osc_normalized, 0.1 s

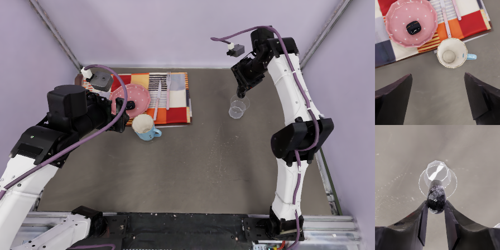R 485 -218 182, 32 23 -92, 62 -79 2, 25. L 318 225 263, 77 -20 -61, -25 -97 0, 79. Camera 12 -10 801, 45 1 -89, 1 -100 0

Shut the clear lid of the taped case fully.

[-0.003, 0.000, -0.007, -0.002, 0.003, -0.001, 0.77, 0.000, 0.000, 0.000, 0.000, 0.000, 0.000, -0.80]
